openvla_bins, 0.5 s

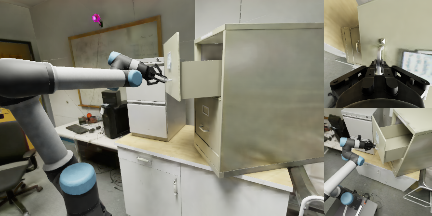R 9 -160 880, 92 34 21, 37 -91 -16, 12. Camera 592, -5 -97 -24

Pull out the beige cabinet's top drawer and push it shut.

151 126 131 128 128 128 0
